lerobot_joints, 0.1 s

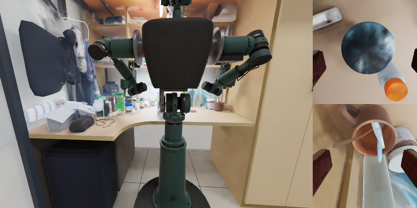R joints 148 -110 106 94 -40 -120 -6, 471 -484 194, 37 -14 -92, 34 94 -1, 61. L joints -118 -117 97 -113 42 135 -47, 409 385 167, 8 12 -99, 87 -49 1, 69. Camera -646 57 304, 98 6 -20, 6 -100 0
{"right_j1.pos": 148.4, "right_j2.pos": -110.1, "right_j3.pos": 106.3, "right_j4.pos": 94.2, "right_j5.pos": -39.8, "right_j6.pos": -120.2, "right_j7.pos": -6.3, "right_grip.pos": 71, "left_j1.pos": -117.7, "left_j2.pos": -116.8, "left_j3.pos": 96.9, "left_j4.pos": -112.6, "left_j5.pos": 41.8, "left_j6.pos": 134.8, "left_j7.pos": -46.7, "left_grip.pos": 81}

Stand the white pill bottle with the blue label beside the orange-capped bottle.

{"right_j1.pos": 148.3, "right_j2.pos": -110.2, "right_j3.pos": 106.4, "right_j4.pos": 93.9, "right_j5.pos": -39.9, "right_j6.pos": -120.1, "right_j7.pos": -5.9, "right_grip.pos": 70, "left_j1.pos": -118.4, "left_j2.pos": -117.0, "left_j3.pos": 98.1, "left_j4.pos": -109.5, "left_j5.pos": 41.1, "left_j6.pos": 131.9, "left_j7.pos": -46.7, "left_grip.pos": 80}
